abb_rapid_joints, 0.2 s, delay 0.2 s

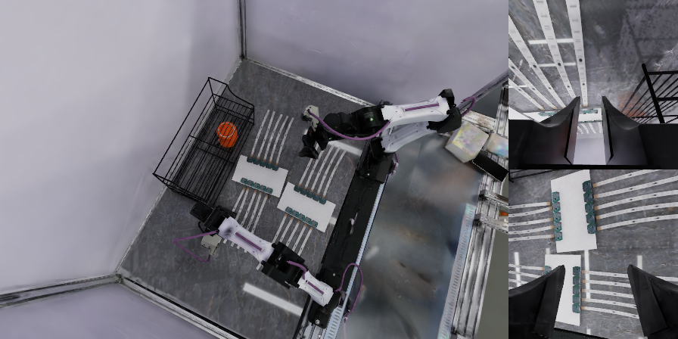R joints 31 69 59 -34 13 32, 296 -150 207, 72 18 -67, 0 -97 -26, 78. L joints -9 134 113 -64 8 -99, 466 175 50, 5 -16 -99, 100 1 5, 25. Camera 305 291 1142, 12 -28 -95, -91 -42 1
T_ROB_R: MoveAbsJ [30.6,69.0,59.4,-34.0,12.6,31.6], vmax, fine, tool0;
T_ROB_R: g_MoveTo 77.8;
T_ROB_L: MoveAbsJ [-8.7,134.3,112.9,-64.1,8.1,-98.9], vmax, fine, tool0;
T_ROB_L: g_MoveTo 24.6;

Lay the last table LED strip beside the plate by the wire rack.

T_ROB_R: g_MoveTo 78.4;
T_ROB_L: MoveAbsJ [-6.7,136.2,114.0,-66.8,9.3,-96.2], vmax, fine, tool0;
T_ROB_L: g_MoveTo 26.4;
